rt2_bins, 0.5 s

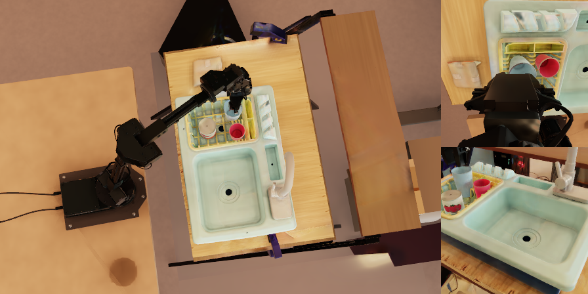R 345 153 142, -3 -7 -100, -6 -100 7, 28. Camera 249 -209 1381, 3 19 -98, 98 -19 -1

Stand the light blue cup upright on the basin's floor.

0 127 132 109 128 127 128 122
